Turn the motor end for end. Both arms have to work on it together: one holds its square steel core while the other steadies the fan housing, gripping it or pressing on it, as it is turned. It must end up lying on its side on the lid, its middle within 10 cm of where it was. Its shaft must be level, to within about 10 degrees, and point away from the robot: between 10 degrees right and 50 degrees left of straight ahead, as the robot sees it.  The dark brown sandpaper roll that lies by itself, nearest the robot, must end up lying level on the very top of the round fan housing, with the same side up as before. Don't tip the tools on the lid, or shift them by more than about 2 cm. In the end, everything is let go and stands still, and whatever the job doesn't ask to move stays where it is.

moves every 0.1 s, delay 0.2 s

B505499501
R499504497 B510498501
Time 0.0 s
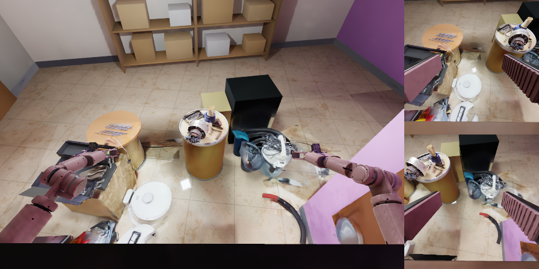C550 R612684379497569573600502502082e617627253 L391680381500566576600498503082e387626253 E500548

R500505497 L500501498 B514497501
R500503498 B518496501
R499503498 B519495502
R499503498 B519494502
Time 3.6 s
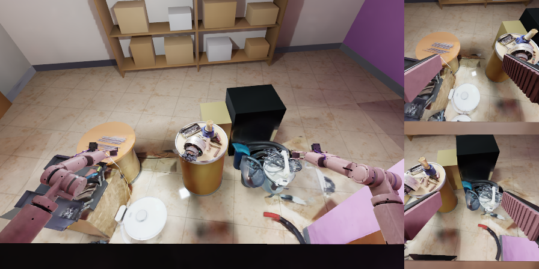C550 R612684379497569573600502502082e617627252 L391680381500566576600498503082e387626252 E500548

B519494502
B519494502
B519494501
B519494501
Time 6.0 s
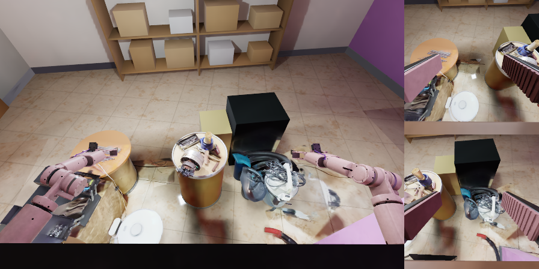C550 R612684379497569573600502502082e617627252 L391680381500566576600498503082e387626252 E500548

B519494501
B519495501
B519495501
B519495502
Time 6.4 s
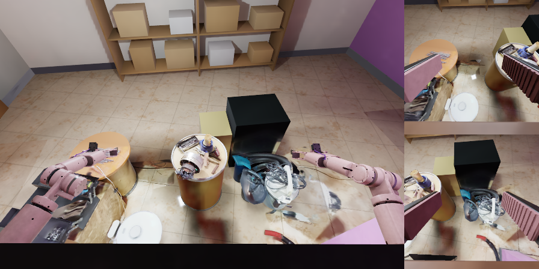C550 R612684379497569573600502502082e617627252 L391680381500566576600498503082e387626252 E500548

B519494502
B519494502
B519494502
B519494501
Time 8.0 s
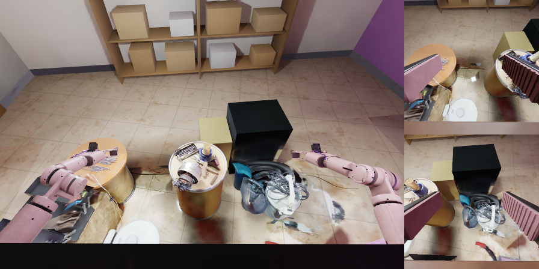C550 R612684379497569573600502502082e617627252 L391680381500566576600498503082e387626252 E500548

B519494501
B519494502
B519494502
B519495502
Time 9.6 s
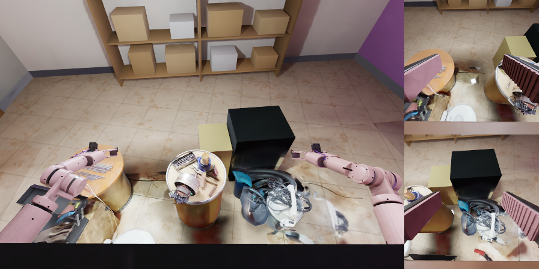C550 R612684379497569573600502502082e617627252 L391680381500566576600498503082e387626252 E500548

B519494502
B519494502
B519494501
B519495501
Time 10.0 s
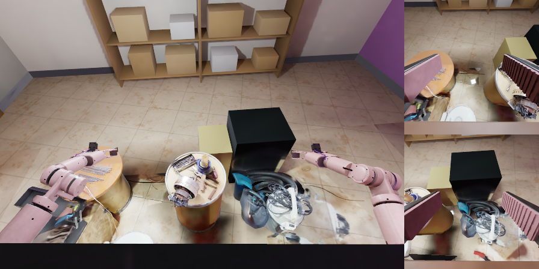C550 R612684379497569573600502502082e617627252 L391680381500566576600498503082e387626252 E500548

B519495501
B519495501
B519494502
B519494502
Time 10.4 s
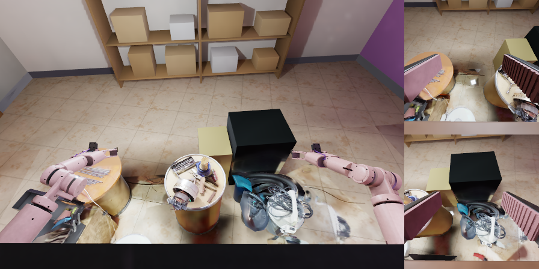C550 R612684379497569573600502502082e617627252 L391680381500566576600498503082e387626252 E500548

B519494502
B519494502
B519495501
B519495501
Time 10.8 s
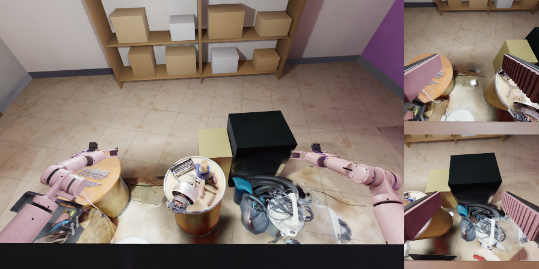C550 R612684379497569573600502502082e617627252 L391680381500566576600498503082e387626252 E500548

B519495501
B519494502
B519494502
B519494502
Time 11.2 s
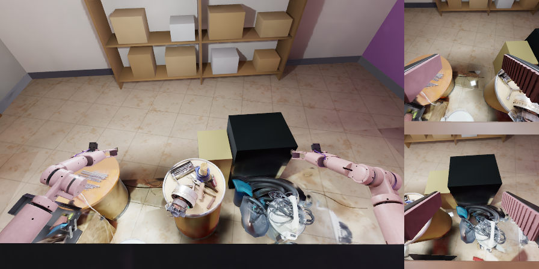C550 R612684379497569573600502502082e617627252 L391680381500566576600498503082e387626252 E500548

B519494501
B519494501
B519494501
B519495502
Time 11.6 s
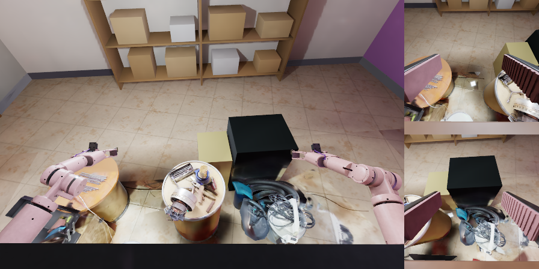C550 R612684379497569573600502502082e617627252 L391680381500566576600498503082e387626252 E500548

B520495502
B520495502
B520494501
B519494501
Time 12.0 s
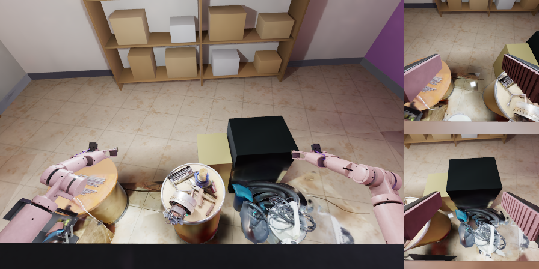C550 R612684379497569573600502502082e617627252 L391680381500566576600498503082e387626252 E500548

B514495501
B509497501
B505498501
hold
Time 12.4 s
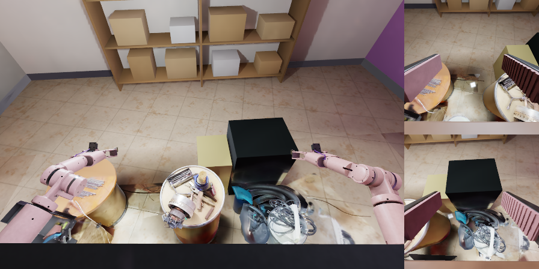C550 R612684379497569573600502502082e616627252 L391680381500566576600498503082e387626252 E500548

hold
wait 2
L508505500499501499500e501500502
L530518497495503496500e504501508
L559533492491507494500e509501515
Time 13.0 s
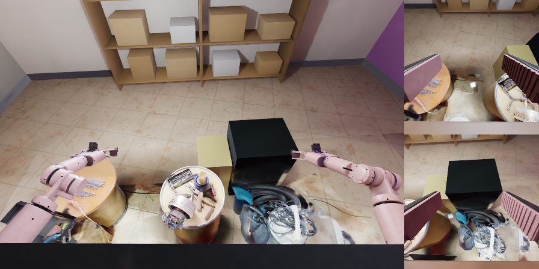C550 R612684379497569573600502502082e617627252 L392680381500566575600498502082e387626253 E500548

L584543485487511492500e513501522
L601549475483513492500e517499528
L606549463481514495500e520498533
L602546452481516498500e523495534
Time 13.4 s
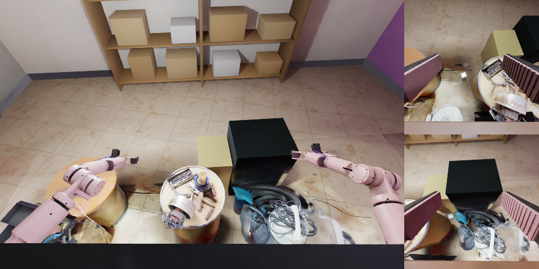C550 R612684379497569573600502502082e617627252 L413693377512574566599489494082e390626258 E500548

L589542444482517502500e524493534
L568537443483516506500e525490534
L545532447485515510500e526488532
L524525456489513513500e524487528
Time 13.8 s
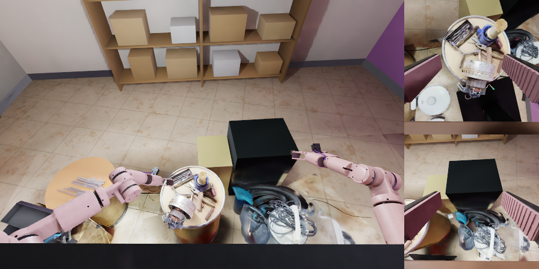C550 R612684379497569573600502502082e617627252 L458716354526591534595483475082e400624273 E500548

L507519467493511513500e521488523
L496513479496508512500e517489518
L492508489497505510500e514490514
L494504496499503507500e510493509
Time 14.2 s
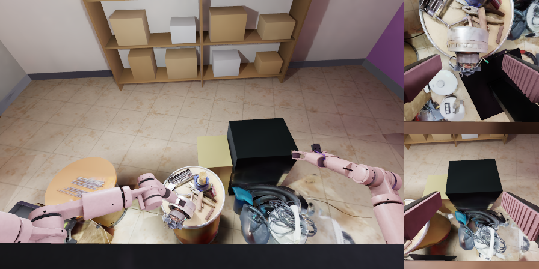C550 R612684379497569573600502502082e617627252 L466727336512598516592495460082e409619284 E500548

Le504497504
hold
hold
hold
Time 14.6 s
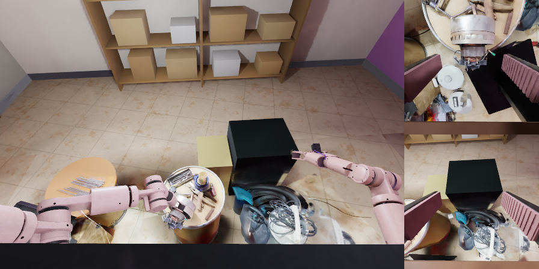C550 R612684379497569573600502502082e616627252 L464729334505599514590502457082e413617287 E500548

hold
R499501500e500500501
R496504500499498499500e498500502
R492509499498496499500e496500504
R486513499498494499500e494500505
R481517499497493498500e492500507
R476519498496491498500e490500509
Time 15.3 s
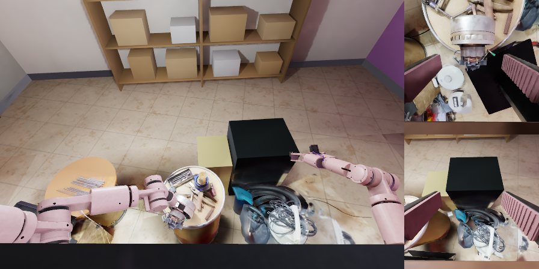C550 R610687378496570571600500506082e615627253 L464729334505599514590501457082e413617287 E500548

R472521497496489498500e488500510
R468523496496487498500e487500510
R462524495496485498500e486499511
R457524493497485498500e484499512
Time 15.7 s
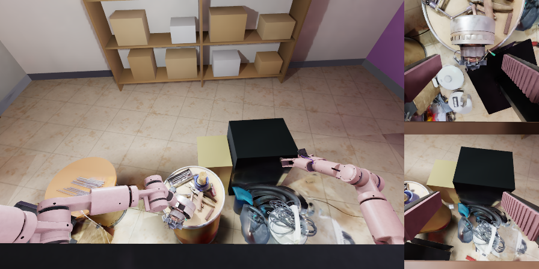C550 R600696377488575565598497521082e611627257 L464729334505599514590501457082e413617287 E500548

R453523491497483498500e483498512
R450522489497482499500e483497513
R447519489498481499500e483497514
R444518486499480499500e483496513
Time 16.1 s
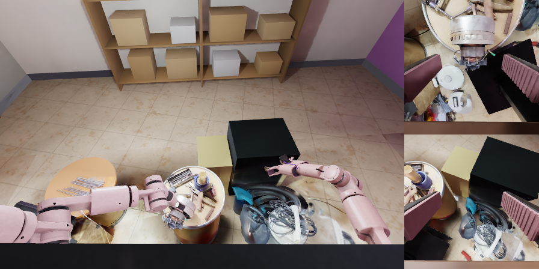C550 R582706374476579557589495545082e604626262 L464729334505599514590501457082e413617287 E500548

R443515484500479500500e482495513
R443513481500479500500e482495512
R443510481501480500500e483494512
R443507479502480500500e483494511
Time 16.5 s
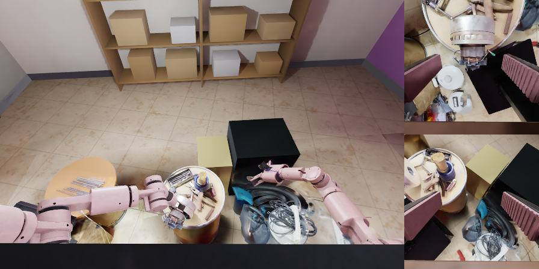C550 R558714368461580546571494571082e597624268 L464729334505599514590501457082e413617287 E500548

R446505478502480501500e483493511
R449503477503481501500e484493511
R453501478503482501500e486493509
R457500477503483502500e487493509
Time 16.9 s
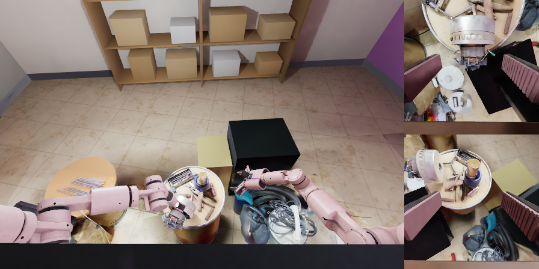C550 R534717358449579534546491588082e590622272 L464729334505599514590501457082e413617287 E500548

R462498480504485502500e488494508
R467499480503487501500e489494506
R472498483502489501500e491495506
R478498487502491501500e493495505
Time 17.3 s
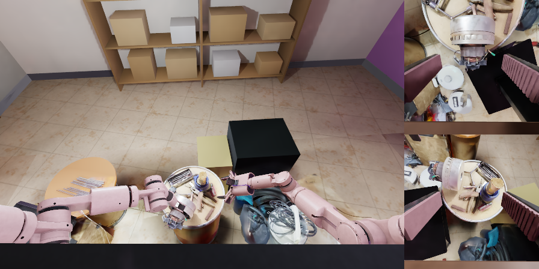C550 R518717350440576526525488596082e585619275 L464729334505599514590501457082e413617287 E500548

R485499490502493501500e495497503
R491499494501496500500e497499501
R497499498e499500500
hold
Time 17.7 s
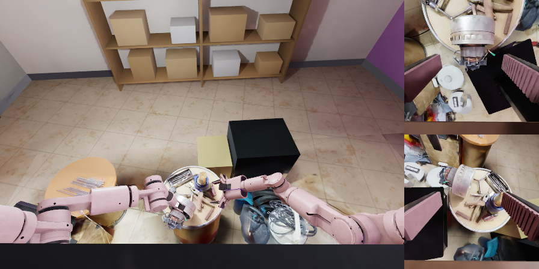C550 R508717344436575519511485598082e582617278 L464729334505599514590501457082e413617287 E500548

hold
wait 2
R496505500499498503500 L500505500
R496511502498497505500 L501510500
R494504503498499504500 L501507500
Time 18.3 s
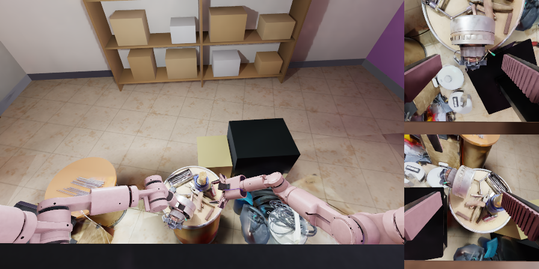C550 R508716344436575519511484598082e582617278 L464729334505599514590501457082e413617287 E500548

R493497501498500503500 L500502500
R494504501499497504500 L501506500499500500500
R492507501499497505500 L501511500
R495508503498498505500 L501509501
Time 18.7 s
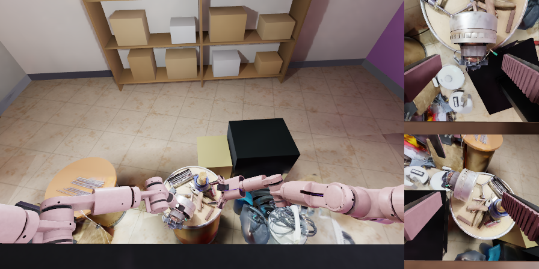C550 R505718343431571514507487599082e580609293 L464732333504599513590502457082e415616288 E500548

R499506502498498502500 L499505500
R496508503499497503500 L500509500
R493508501500498504500 L500512500e500519498
R495509502498498505500 L500509500e497524498
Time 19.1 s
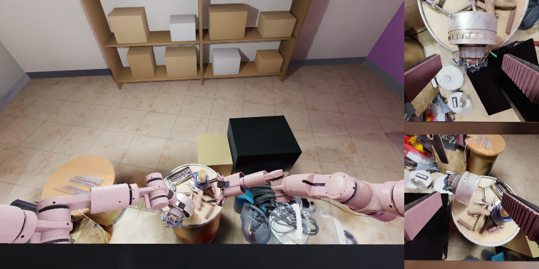C550 R503713345427568511504489599082e582607297 L465726334504599513591501458082e413617288 E500548

R498506501498498503500 L500504500
R496509503498497504500 L500509500499500500500
R494509501500498504500 L500513500
R495509502498497504500 L500510501
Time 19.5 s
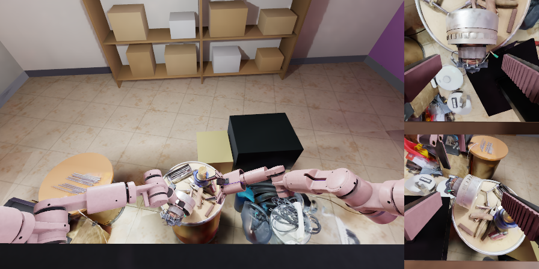C550 R501708344423564507501491600082e582606299 L465722334504599512591501458082e411618287 E500548

R498506501498497503500 L500505500
R496508503499497504500 L500508500
R494509501500498504500 L500512500
R495509502498497504500 L500510500
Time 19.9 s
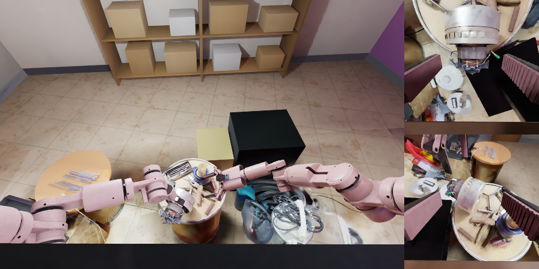C550 R499702344420560503498493600082e583604301 L465716334504599512591501458082e409618288 E500548

R497506502498497503500 L501505500499500500500
R495508503498497504500 L501509501
R494510501500499504500 L500513501
R496509502499497504500 L500509500
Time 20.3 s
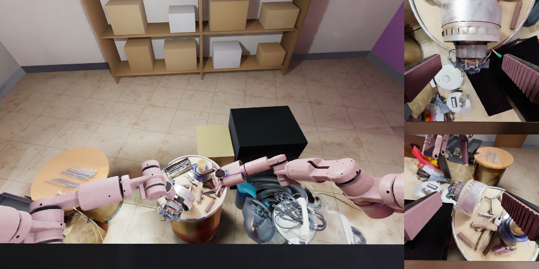C550 R497696345417556499495494600082e584602303 L465710333504599511591501458082e408618288 E500548

R498505501498497503500 L500504500
R496507503498496504500 L501508501
R495509501500498503500 L501511501499500501500
R496507502499497504500 L500508500
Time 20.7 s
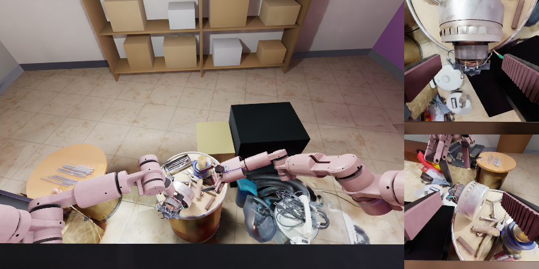C550 R495688345414551495491496600082e584600305 L465703333504599511590501457082e407617289 E500548

R497507501498497504500 L500506501e501526500
R495508502498497504500 L501508501e501528499
R495509502498497504500 L501509500
R495509503498496504500 L500509500
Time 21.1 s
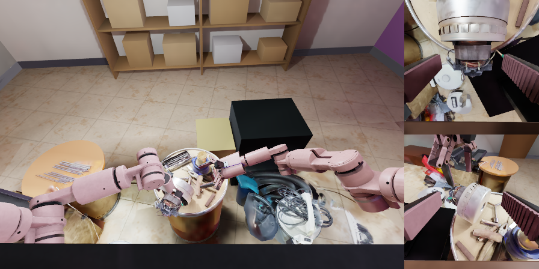C550 R493681345412546491488497599082e584598307 L464696334502600509591502458082e408616290 E500548

R496508502498496504500 L501508500
R496507502498497504500 L501508500
R496507502498497504500 L500508501
R496507502499497503500 L500507501
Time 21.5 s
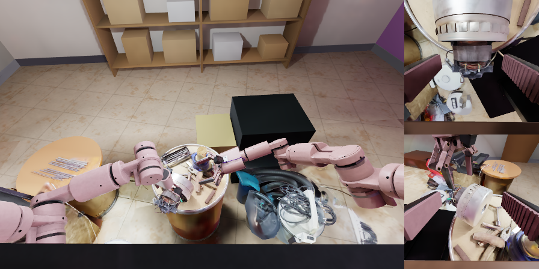C550 R492673346410542487485498599082e584596309 L464689334502600510591502458082e408616291 E500548

R497507502499497503500 L501506501
R498506502499498503500 L501505500
R498506501 L501505500
R498504501500499501500 L501505501499501500500
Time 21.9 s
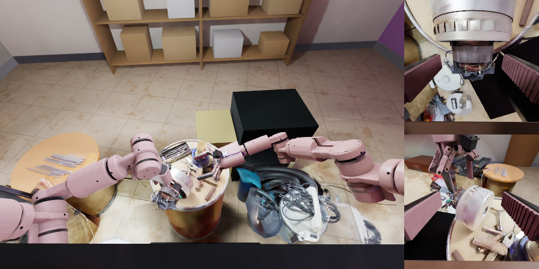C550 R490665346409538484482499598082e584593311 L464681334502600510591502458082e409614292 E500548

R498502501500498501500 L500503500
R499504501499498501500 L500503501
R499504501 L501504500
R499504500500500501500e496507498 L501504501e500505501
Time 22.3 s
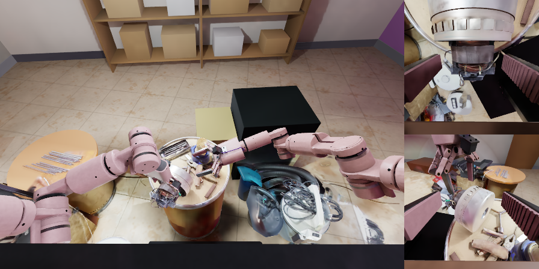C550 R489660346408536482480499598082e584591312 L464676334502600509590502457082e410613294 E500548

R498503500500499502500 L500503500
R498503500 L500503500
R499504501500499501500 L501504500
R499502501499499502500 L500502500
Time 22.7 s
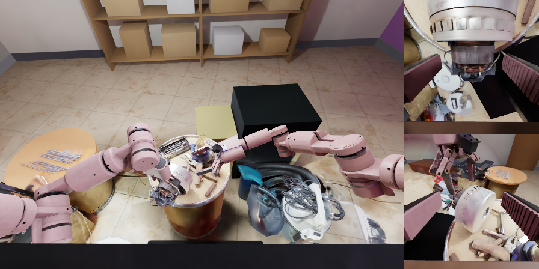C550 R489658346408534480479499598082e583591313 L464674334502600509590502457082e411613295 E500548

R498503501 L501504501
R498504500500499501500 L501504501
R498503500 L500503500
R499504501500499501500 L501503500
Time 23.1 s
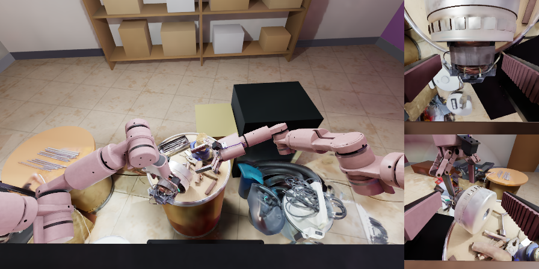C550 R488654346408532479478500598082e583589313 L464670334502600509590502457082e412612296 E500548

hold
R500502500
hold
hold
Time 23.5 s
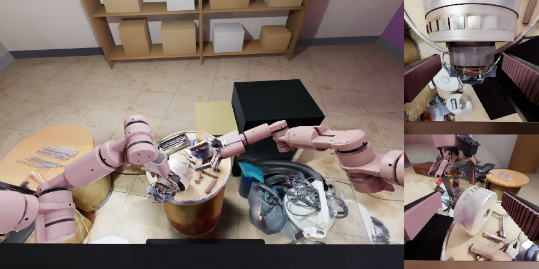C550 R487651346408531478477499597082e583588314 L465667334502600509590502457082e412611296 E500548

hold
R500501500e498501499
R500504501499501499500e493504495
R500507502499502499500e486507490
R500507501499503499500e480510485
R500505500499503499500e474511480
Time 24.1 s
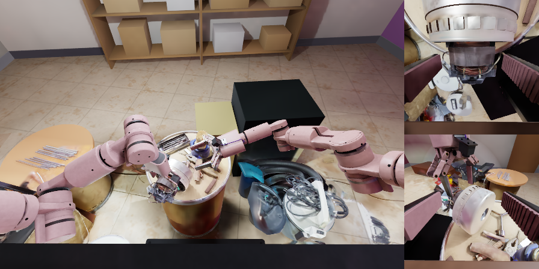C550 R488651348407531479478500597082e582588314 L465667334502600509590502457082e412611296 E500548

R498502498500503499500e474510479
R498498498501503500500e475509479
R497495497501503500500e479506481
R498495497e484504485
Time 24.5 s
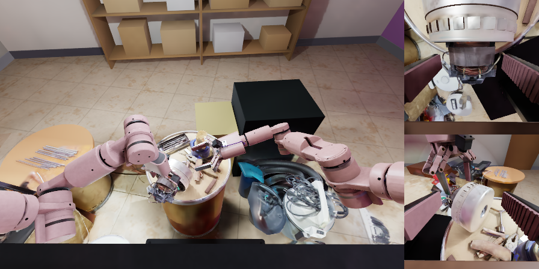C550 R488652348407533483483501598082e573592306 L465667334502600509590502457082e412611296 E500548

R499496498501501500500e492503492
Re496502496
hold
hold
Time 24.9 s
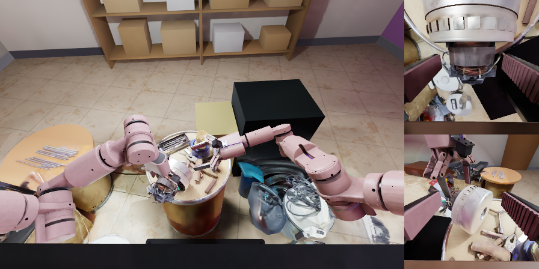C550 R488650347407533486485500599082e567594301 L465667334502600509590502457082e412611296 E500548

hold
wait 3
R494501501500502500460 L499503501
R488501502500505499460 L499505501
R490501501500504499460 L500504501
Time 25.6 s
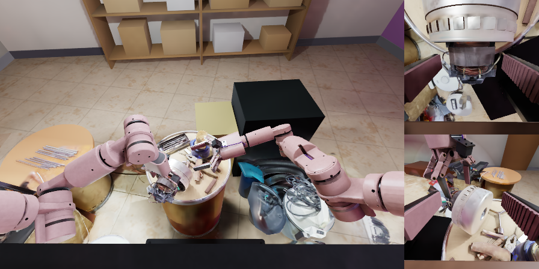C550 R487650347407533487486499599077e566594300 L465667334502600509590502457082e412611296 E500548

R491501500500503499460e495509487 L500503501
R490502501500504499462e496511485 L499504501
R491504500500504499476 L499504501
R491503501500504499495 L500504500500499500500
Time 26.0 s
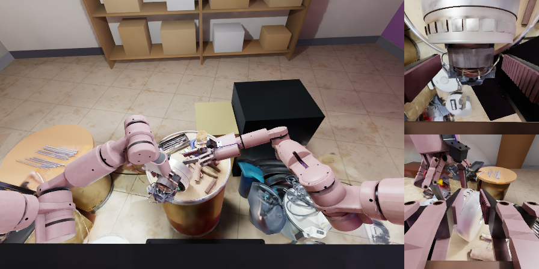C550 R483650348406534493492500600015e561595295 L465668334503600509590501457082e412611296 E500548

R491502501500503499500 L500504500
R492502500500503500500e500509490 L500504500
R493502501500503500500e502511489 L500503501
R495505499500502499500 L500503501
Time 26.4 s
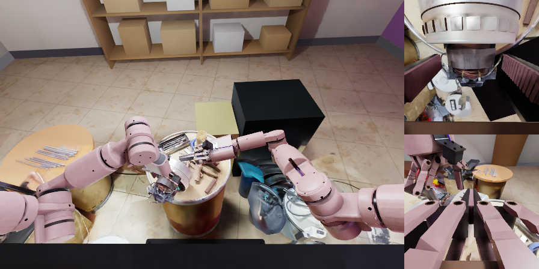C550 R479651349406535498498500600000e559597290 L465669334503600509591501458082e412611296 E500548

R495503501500502499500 L499503500
R495502501500502500500 L499503500
R495502501500502500500 L500503500
R496502500500502499500e501507493 L500502500
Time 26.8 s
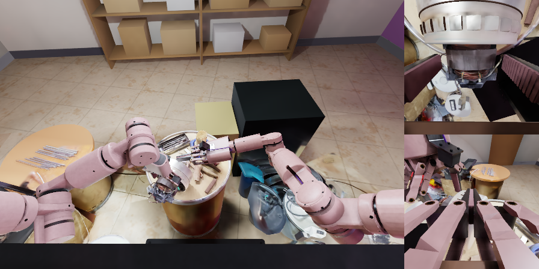C550 R477652349407536501501500600000e559599287 L465670334503600509591501458082e412612296 E500548

R496501500e503508492 L500502500
R498503499500501500500
R498502501 L499502500
R498502501500501500500
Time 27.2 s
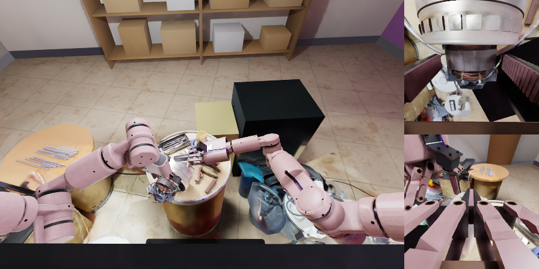C550 R475652349407536503503500600000e558600285 L465671334503600509591501458082e412612296 E500548

R498502501500502499500 L500502501
R497502500e504507494
R497501499e506509496
R499503500 L500501500
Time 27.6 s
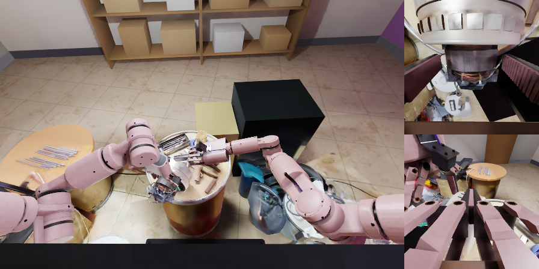C550 R475653350407537506506500600000e558600284 L465671335503600508591501458082e411612296 E500548

R498502501500501500500 L500502500
R498502501 L500502500
R499502501501502500500
R498501500e505508494 L500502500
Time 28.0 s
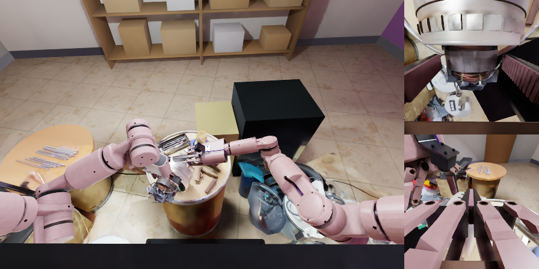C550 R473654350407537506507500600000e560602283 L465672335503600509591501458082e411612296 E500548

R497502500e507508496 L500502500
R499504500500501499500 L500502500
hold
hold
